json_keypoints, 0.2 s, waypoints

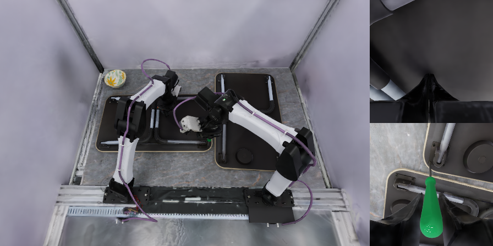R 229 -48 166, -7 34 -94, 97 25 2, 21. L 415 155 23, 10 -3 -99, -35 -94 -1, 0. Camera -134 17 944, 47 4 -88, 2 -100 -3
{"right": {"points": [237.3, -89.0, 278.6, 208.7, -53.1, 165.8, 248.7, -42.7, 166.5]}, "left": {"points": [402.9, 158.7, 142.7, 411.1, 145.8, 23.3, 418.1, 164.6, 23.4]}}

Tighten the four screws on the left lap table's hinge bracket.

{"right": {"points": [235.3, -90.3, 274.7, 218.2, -51.4, 162.1, 238.0, -48.1, 162.0]}, "left": {"points": [404.2, 158.2, 118.7, 410.3, 146.0, -0.9, 417.3, 164.7, -0.8]}}
